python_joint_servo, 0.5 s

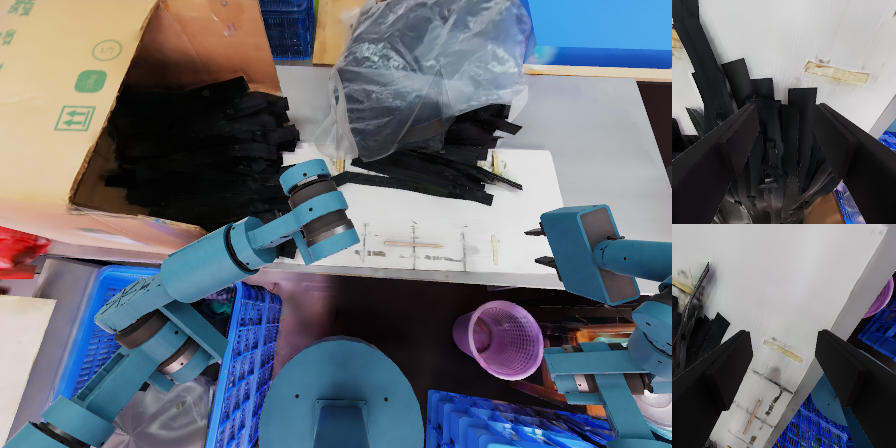R joints 152 -82 58 100 33 -133 -67, 513 -376 84, 31 -5 -95, -90 -35 -27, 51. L joints -148 -109 150 -66 -33 106 15, 572 66 54, 18 4 -98, -97 -17 -18, 45. Camera 376 11 633, 30 3 -95, 3 -100 -2
right.servo_j([2.645, -1.439, 1.020, 1.748, 0.577, -2.328, -1.172])
right.gripper.move(0.051)
left.servo_j([-2.588, -1.901, 2.617, -1.144, -0.571, 1.852, 0.264])
left.gripper.move(0.045)

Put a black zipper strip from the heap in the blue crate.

right.gripper.move(0.049)
left.servo_j([-2.568, -1.903, 2.602, -1.052, -0.572, 1.801, 0.291])
left.gripper.move(0.039)
